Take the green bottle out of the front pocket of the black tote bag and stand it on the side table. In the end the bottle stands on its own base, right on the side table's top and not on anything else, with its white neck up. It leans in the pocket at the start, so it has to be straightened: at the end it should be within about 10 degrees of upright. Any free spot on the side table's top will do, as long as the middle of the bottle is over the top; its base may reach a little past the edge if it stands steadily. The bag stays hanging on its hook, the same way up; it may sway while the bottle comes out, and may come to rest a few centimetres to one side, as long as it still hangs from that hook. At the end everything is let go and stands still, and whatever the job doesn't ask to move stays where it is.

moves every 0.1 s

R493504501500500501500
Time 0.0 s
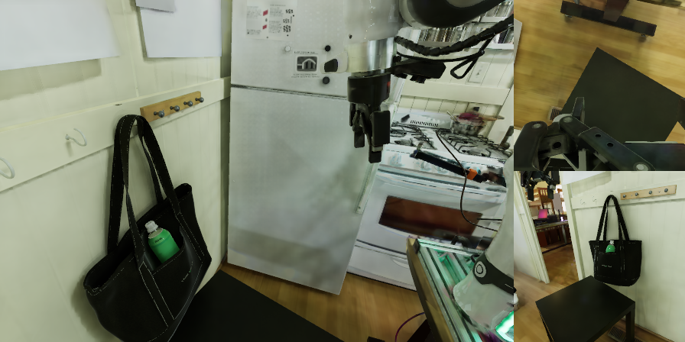C526 R563549373522598496496497400087e663468345

R486509502500501502500
R471517505501501505500
R459524507501502507500
R446533509501503509500
R437539509501504510500
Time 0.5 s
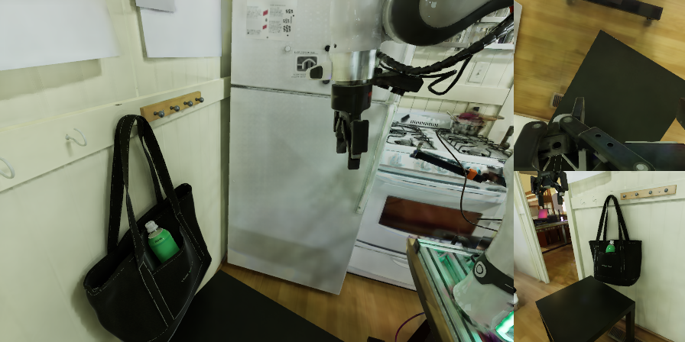C526 R552556375514599498496498400087e657467347

R431543510501505511500
R428544510501505511500
R426543510501505511500
R424541510501505511500
R423540510501505511500
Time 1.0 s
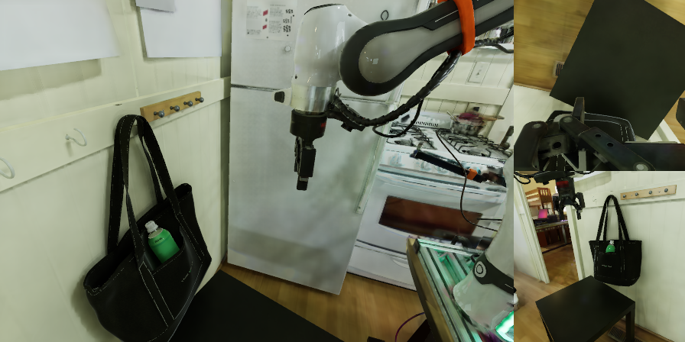C526 R528572380500600500492500400087e639468351

R422540510501505511500
R422541510501505511500
R421541510501505512500
R421542510501505512500
R421542510501505512500
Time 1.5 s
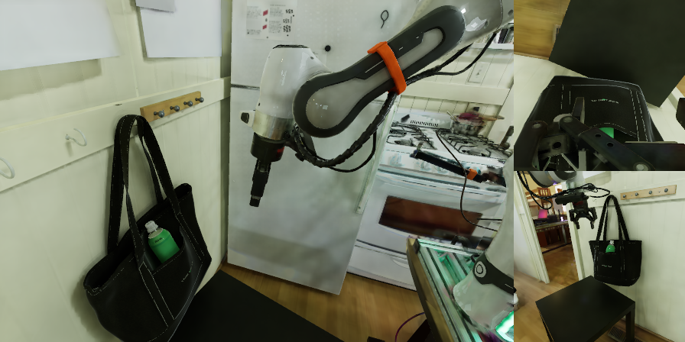C526 R503587384485599503488501401087e618474356

R421542510500504512500
R420542511500504512500
R420543511501505512500
R419543512501505512500
R419543511501505512500
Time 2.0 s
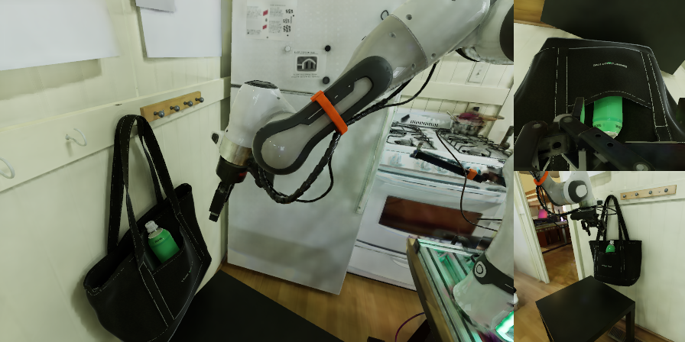C526 R478602388472596505484501401087e598487360

R418543512501505512500
R423540512501504512500
R427538512501504512500
R437532510501504510500
R444527509500504509500
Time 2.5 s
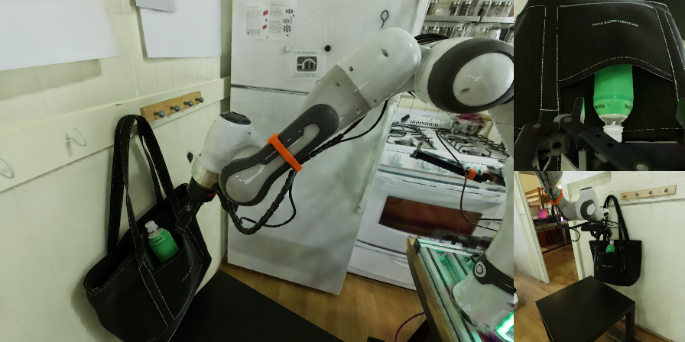C526 R456616392461592508481500402087e582504363

R454519507500503508500
R462514506500503507500
R473508504500502505500
R481503503500502503500
R487500501500502503500
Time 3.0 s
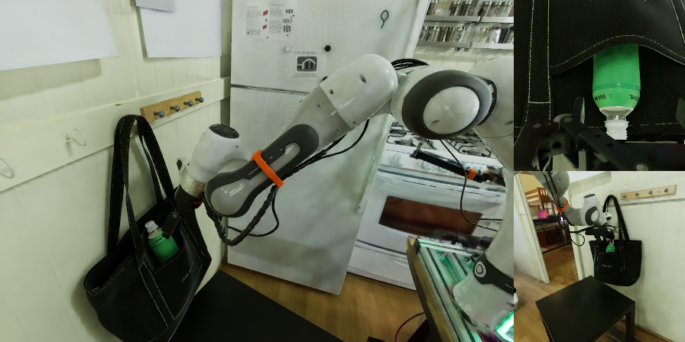C526 R446621394456589509480500402087e577514364

R491499501
R494499500
R495500501
R496500501
R497501501
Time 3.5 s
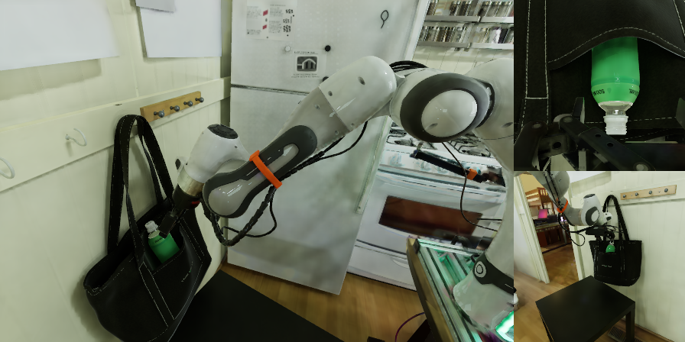C526 R445621393455589509479499402087e576515364

hold
hold
hold
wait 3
R499506502
R498513504500500499500
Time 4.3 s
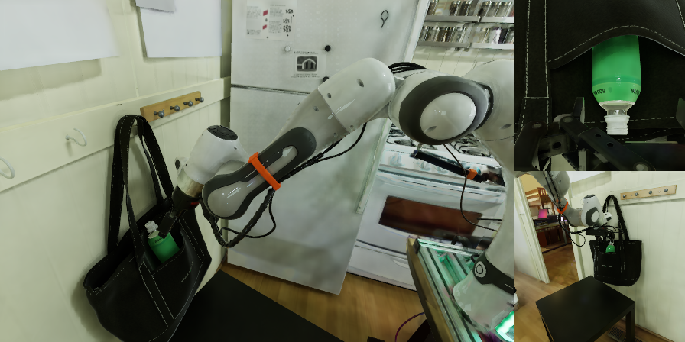C526 R444621394455589510478499402087e575517364

R494525506499500498500
R490534508
R486539508
R482541508
R482536507
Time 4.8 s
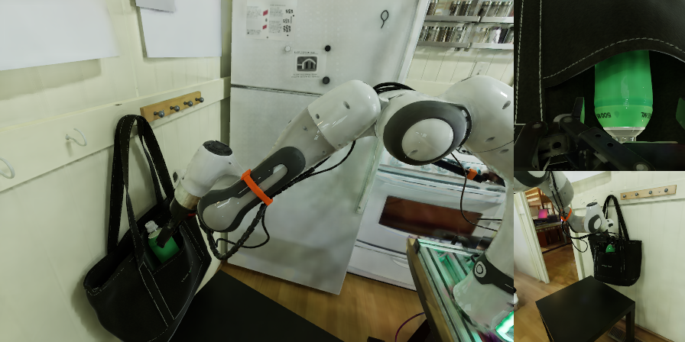C526 R441633395455589510478499403087e572527365

R483530506
R487521505
R490515505
R493509505
R496506505
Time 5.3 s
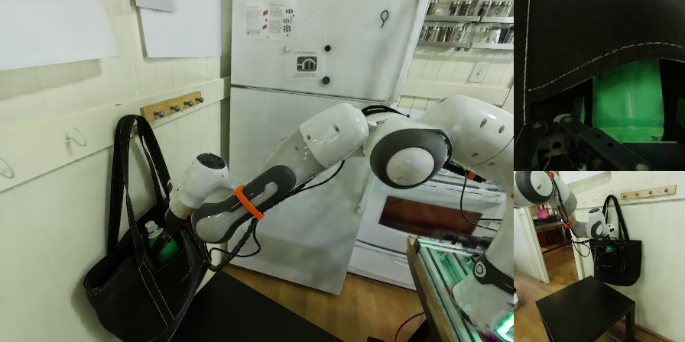C526 R437640396454588510478499402087e570537365

R498503504
R500502504
R501502504499499497460
R503502504499499497460
R503502504499500497460
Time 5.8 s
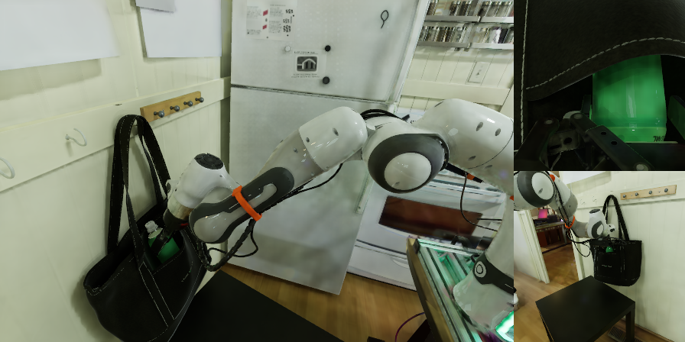C526 R436640396455589510478499402070e570539365

R503501503499499498460
R502501502499499499460
R501501501499499499460
R501501501500499500460
R501502501500499500460
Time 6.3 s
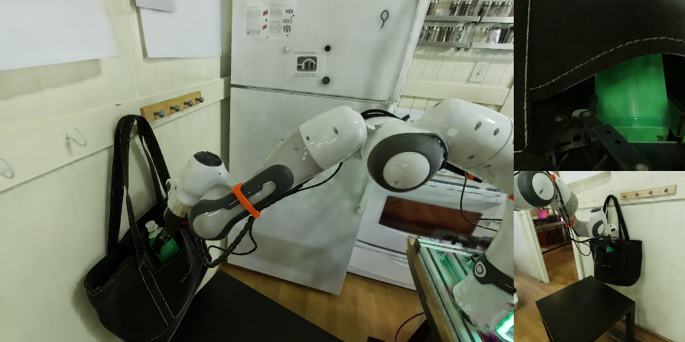C526 R436640397456589509478499402064e570540366

hold
hold
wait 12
R501498499
R502494499
R503487498501500502490
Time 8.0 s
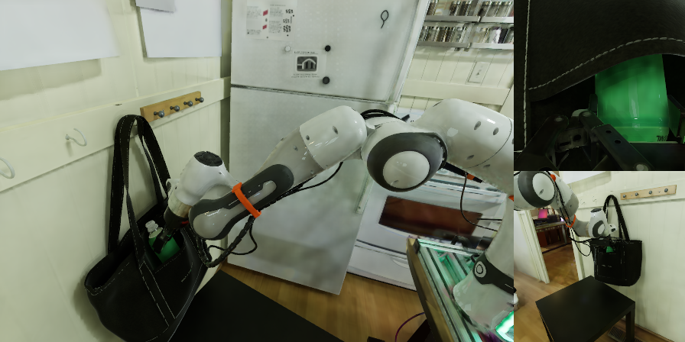C526 R436640397456589508479499402064e570539366

R504479498
R504466498502500505490
R504454498502500507490
R504438498503501510490
R506428497503501510490
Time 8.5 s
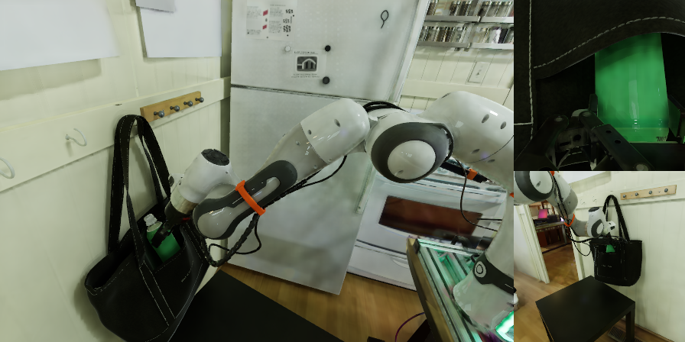C526 R435633398448585511479500402064e571534366

R510425496502501510490
R513425495502501509490
R515426495502501508490
R515427495502501508490
R515435495502501507490
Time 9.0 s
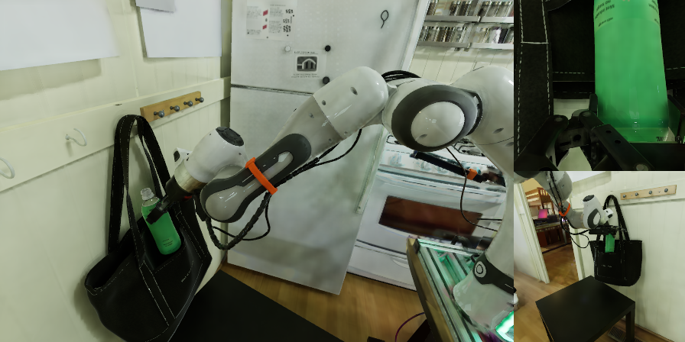C526 R434611398437576514479501402064e575519365

R515442496502501506490
R515459497501501503490
R514472498
R512481499
R510484499
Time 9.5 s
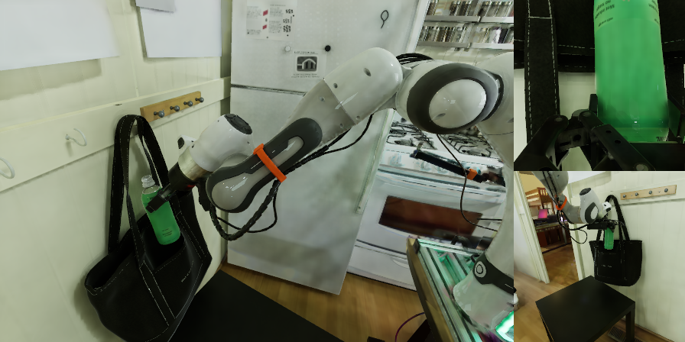C526 R435602397434574514479501402063e578511364

R509485499
R508486499
R506489499
R504494499
R502499500
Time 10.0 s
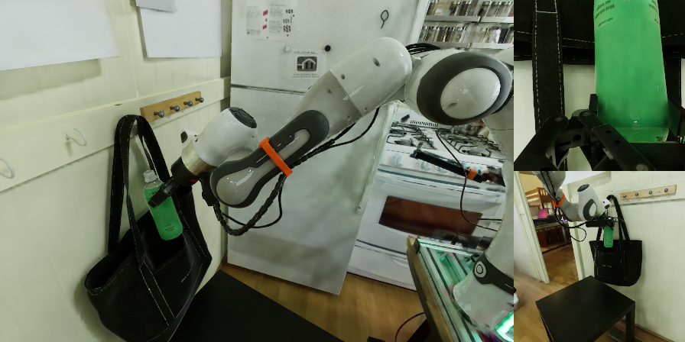C526 R438597397434574515479502402063e580508363

R500502500
R498503500
R497503500
R497502500
R497501500
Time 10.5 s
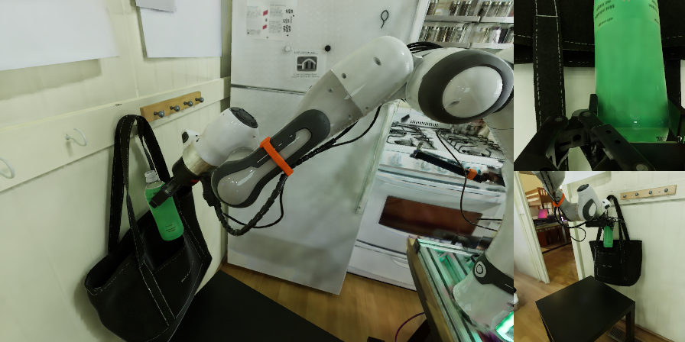C526 R438598397434574515479501402063e580507363

R497501500
R497501501
R497501501
R497501501
R501502499500497500490
R506502497500494501490
R514502493500488501490
R523501490500483501490
R534499487501478502490
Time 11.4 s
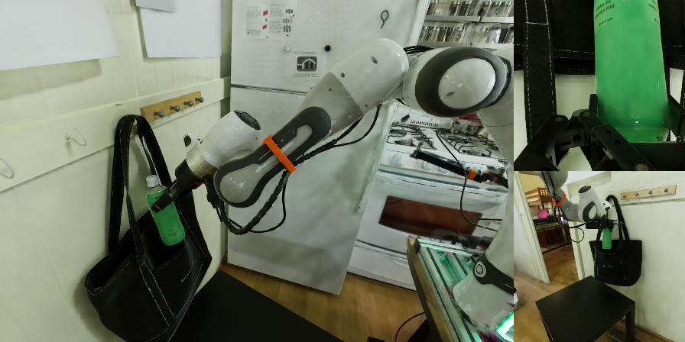C526 R440601394433574508487498401063e583507370

R544495484502474503490
R550491480503471503490
R553490478503469504490
R554490477503469504490
R553492475503469504490
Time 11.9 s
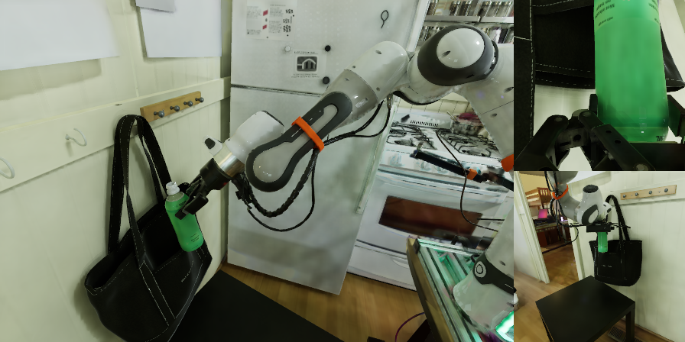C526 R456601389433573485519497402063e597505392

R550501476502469504490
R547508477501469505490
R544517480500469506490
R542523482499469507490
R539527484498470508490
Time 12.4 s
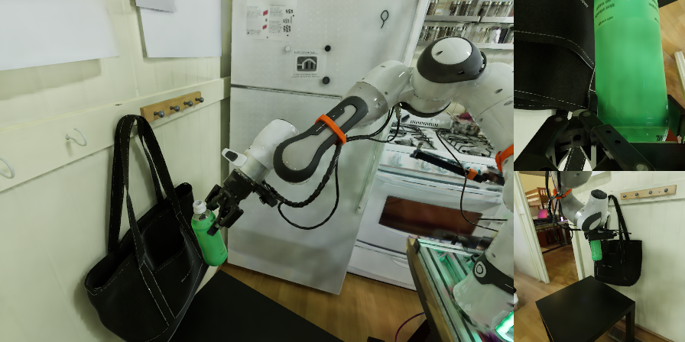C526 R474611381443573462552496415063e611512410

R537527485497470508490
R536526486497470509490
R535525487497470509490
R534524488497471509490
R532524490497471509490
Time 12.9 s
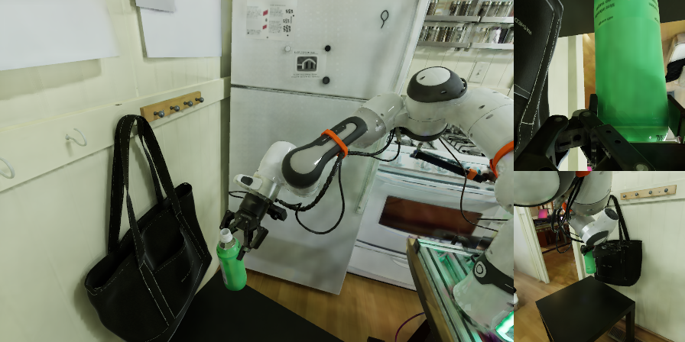C526 R491627374459569440579493439063e621529422

R531524493497471509490
R530525494497472509490
R530528496497472509490
R532531497498472509490
R532541499498474509490
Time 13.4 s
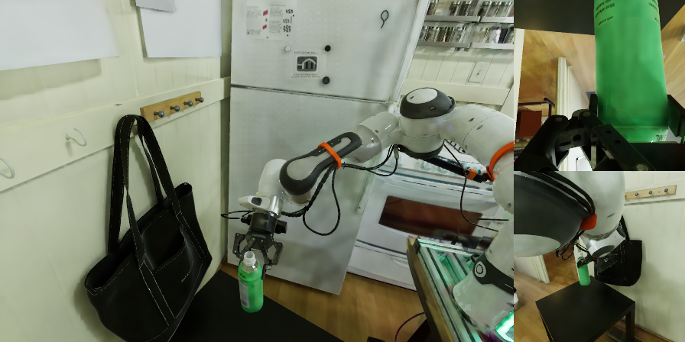C526 R506640368480563425595494470063e624543426

R531550500498476508490
R526560502497480507490
R521566503497484507490
R514566504498487506490e478533489
R510563505498489506490e475529487
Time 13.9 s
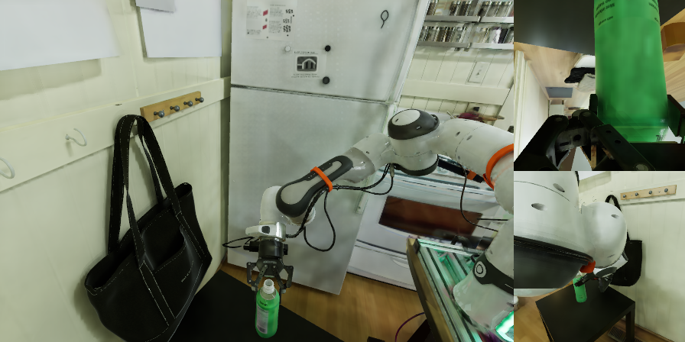C526 R520664365495558419599495491063e621557424

R504553506499492505490
R499544508500493505490
R494535509500495505490
R493529510500497505490e477510487
R492524510500498505490e477505487
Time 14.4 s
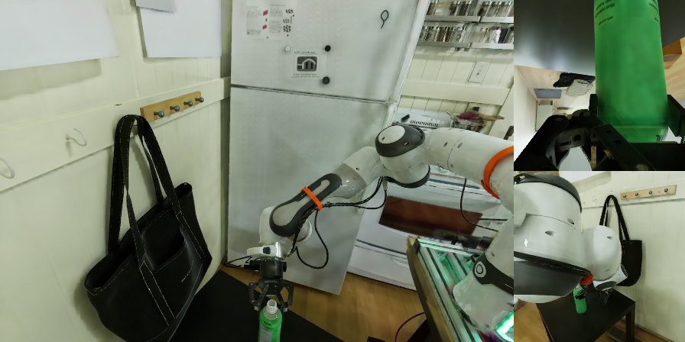C526 R523682364499557418600496496063e614566420

R492520510501498504490
R490514510502498505490
R489510510501498505490
R490507509501498505490e484496492
R492505509500499505490e484493492
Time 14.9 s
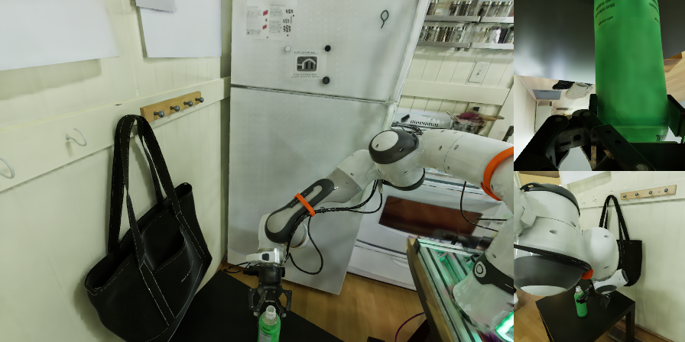C526 R522689364499556417600496496064e609567417

R493503508501498504490
R493500510503498504490
R494501511504497504490
R495501511503497504490
R496501512503497504490
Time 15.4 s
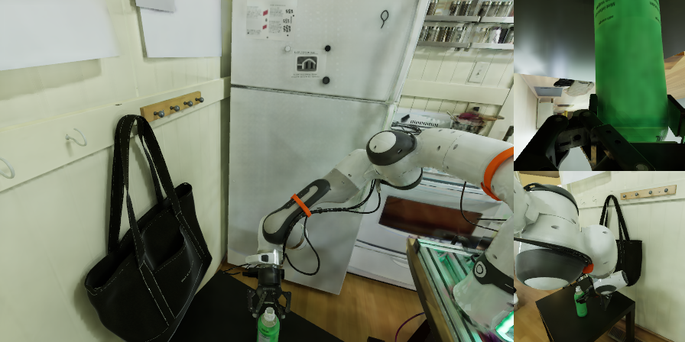C526 R522689364498555417600496496064e606567415

R496501512503498504490e493492497
R496501511503498504490
R496500511503498503490
R496500510504498503490
R497500508503499502490
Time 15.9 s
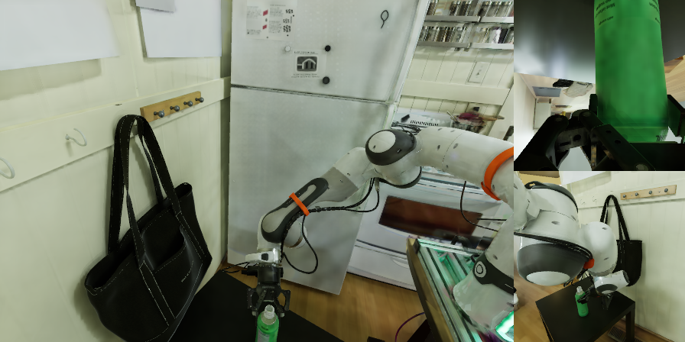C526 R521689366498556417600499497064e605566415

R498500505
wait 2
R500500498
R500500498
R500500498
R500500498
R500500498
R500500498
R500500498
R501500498
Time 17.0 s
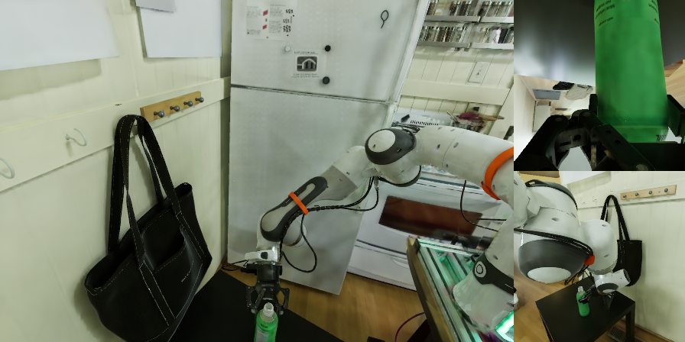C526 R520689367498557418600500497064e604565415

R501500498500500500524
R501500498500500500524
R501500498500500500524
R501498498499499500518
R501497499499499500509
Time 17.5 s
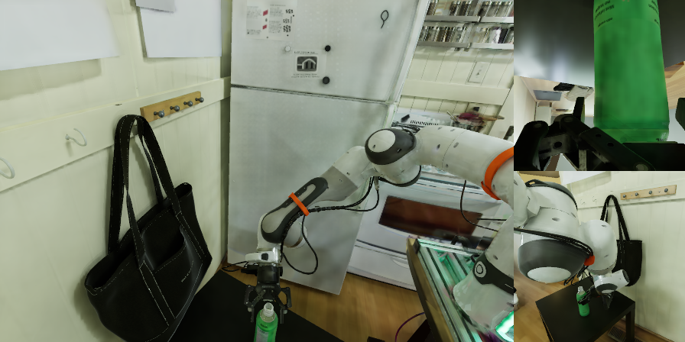C526 R521690367498558418600500497087e604565415

R500497501
R500497501
R500497501
R500497501
R500497501
R500497501
R500497501
R500498501
R500493510
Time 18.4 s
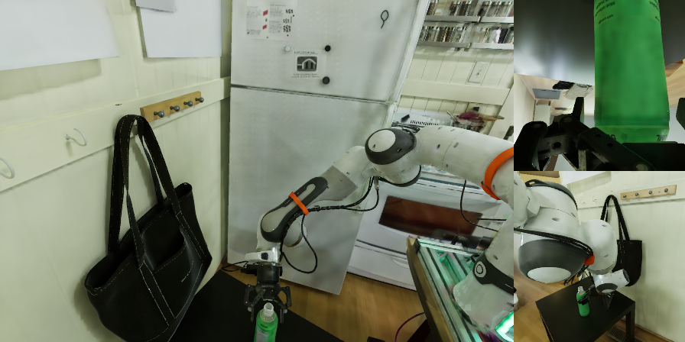C526 R521689367498557418600500498087e605564415

R501488517
R501478533
R502469545e504474508
R502463553e504469508
R502460555
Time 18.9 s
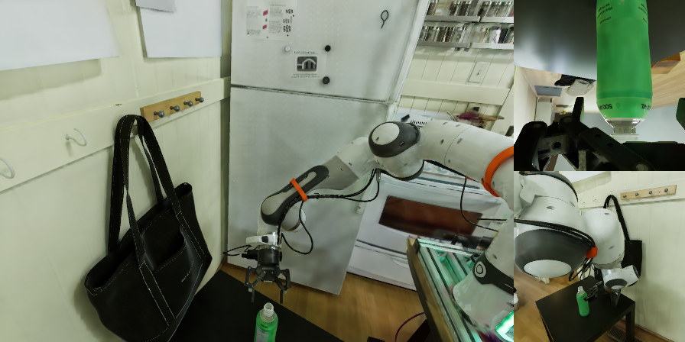C526 R520680380498556418600501497087e607560417

R502472538
R502485520
R502497505
R502504497
R502506496
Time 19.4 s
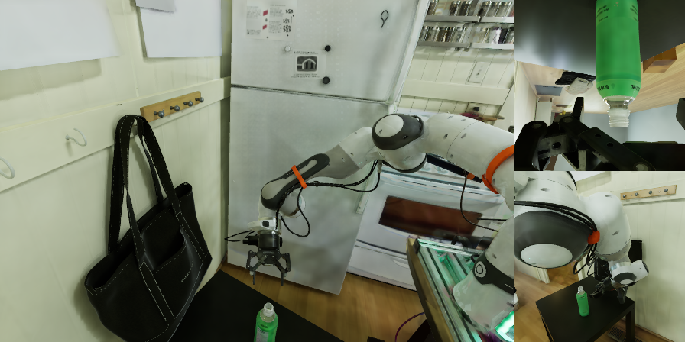C526 R521674387498557418600500498087e608555418

R501504498
R499501500
R498499502
R498499503
R498499503
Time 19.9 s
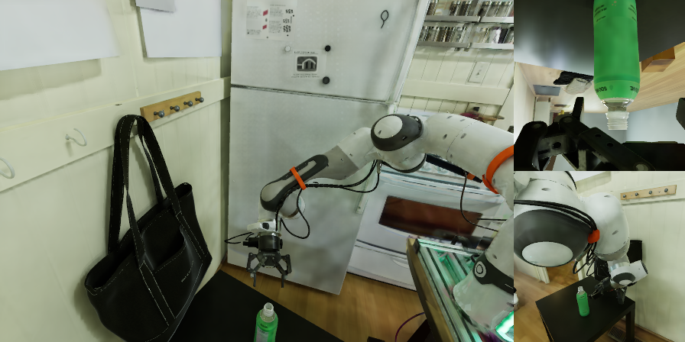C526 R521675387499557418600500498087e607555418

R498500503
R499501502
hold
hold
hold
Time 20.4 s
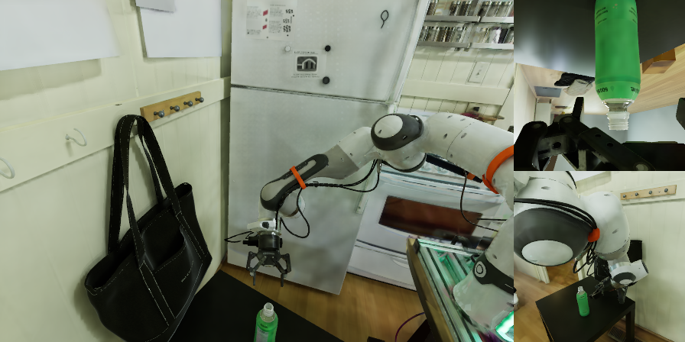C526 R521675388498557418600500498087e607555418

hold
hold
hold
hold
hold
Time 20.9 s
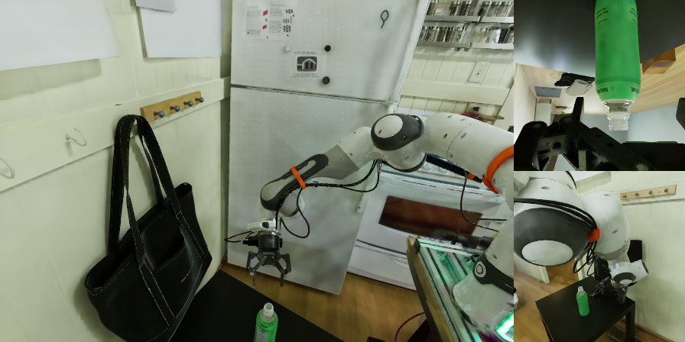C526 R521675388498557418600500498087e607555418

hold
hold
hold
hold
hold
